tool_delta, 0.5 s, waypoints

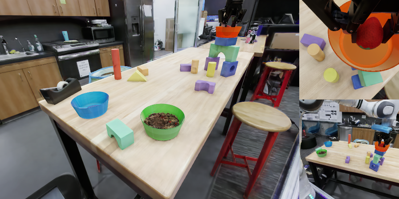R 398 53 815, -1 100 0, 98 1 21, 45. Camera 276, -1 48 88, 100 2 0

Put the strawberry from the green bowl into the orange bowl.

R502500485499500500515
